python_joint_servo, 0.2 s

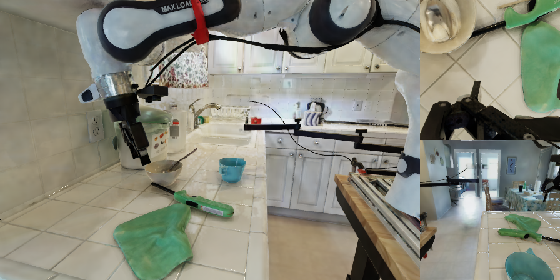R joints 12 58 5 -49 -5 94 -34, 706 174 130, -22 -9 -97, -75 66 11, 89. Camera 402 618 311, 25 -94 -23, -96 -27 1
arm.servo_j([0.213, 1.004, 0.080, -0.858, -0.095, 1.647, -0.590])
arm.gripper.move(0.089)

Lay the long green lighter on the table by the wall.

arm.servo_j([0.199, 0.929, 0.084, -1.005, -0.079, 1.735, -0.549])
arm.gripper.move(0.062)
